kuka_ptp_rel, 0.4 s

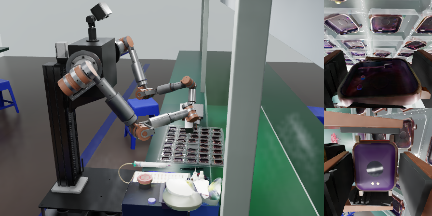R joints -55 92 71 -63 48 70 27, 502 61 93, 8 71 -70, 2 -70 -71, 37. L joints -115 -106 96 -84 -31 90 -119, 503 69 83, 0 -71 -71, 100 0 0, 54. Camera 517 -1776 874, -10 93 -34, 99 10 0

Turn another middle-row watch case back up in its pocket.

R: GRIP(24.8)
L: PTP_REL {A1 -0.06, A2 0.36, A3 -0.31, A4 -1.25, A5 -0.34, A6 1.32, A7 -0.34}
L: GRIP(59.8)
